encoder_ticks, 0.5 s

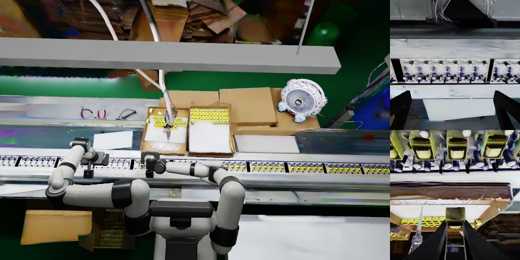R joints -32 -5 -81 -84 -94 0 -82, 395 203 50, 59 -1 -81, 3 100 0, 17. L joints -43 84 -54 -92 -103 -61 8, 308 479 119, 0 1 -100, -1 100 1, 89. Camera -111 -29 1288, 48 -1 -88, 2 -100 2
1683,1994,1130,1091,978,2046,1115,17,1557,3005,1433,1005,880,1351,2136,89

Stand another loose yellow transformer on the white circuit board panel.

1859,1683,1066,1462,874,2073,1154,3,1557,3005,1433,1005,880,1351,2136,89
